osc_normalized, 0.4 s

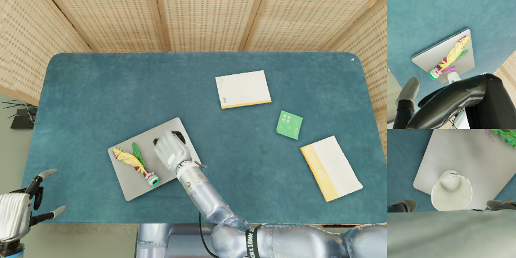R 427 78 128, 9 -2 -100, 57 82 3, 97, tips -15 70 134, -26 159 142, -33 74 91, -46 78 77, -59 77 63. L 294 398 183, 41 -54 -74, 91 17 38, 96, tips 8 79 128, 13 165 131, 34 86 85, 42 90 62, 55 91 47. Camera 344 14 721, 25 1 -97, 2 -100 -1

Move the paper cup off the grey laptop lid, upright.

[0.005, 0.001, -0.031, -0.023, 0.004, 0.017, -0.90, 0.000, 0.000, 0.000, 0.000, 0.000, 0.000, 0.000, 0.000, 0.000, 0.000, 0.000, 0.000, 0.000, 0.000, 0.000, 0.000, 0.000, 0.000, 0.000, 0.000, 0.000, -1.00, 0.000, 0.000, 0.000, 0.000, 0.000, 0.000, 0.000, 0.000, 0.000, 0.000, 0.000, 0.000, 0.000, 0.000, 0.000]
